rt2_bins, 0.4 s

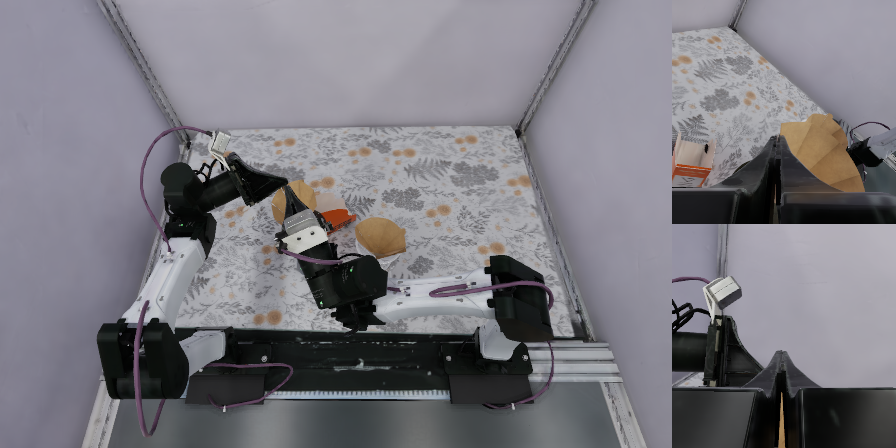R 196 108 437, 80 40 45, 35 -92 19, 0. L 304 151 336, 49 -87 6, -76 -39 53, 0. Camera -162 6 947, 50 4 -86, 1 -100 -4

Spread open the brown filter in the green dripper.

0 131 97 122 124 125 135 215 129 124 107 128 122 129 255
